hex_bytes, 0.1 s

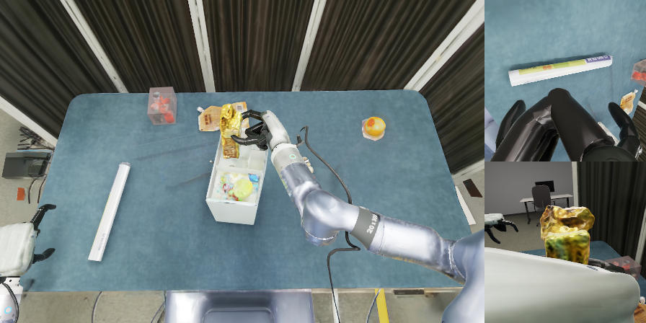R -19 546 323, -98 12 14, 15 8 99, 36, tips -20 102 109, -42 133 131, -36 79 73, -54 75 74, -70 76 61. L -471 661 110, 24 88 41, 9 -44 89, 98, tips 25 77 129, 39 163 131, 40 84 70, 54 79 61, 67 79 52. Camera 854, 0 91 40, 100 0 0

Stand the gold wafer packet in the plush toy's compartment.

7F68017FF7FD7FC7EB4E3800800800800800800800800800800800800800800800800800800800800800000800800800800800800800800800800800800800800800
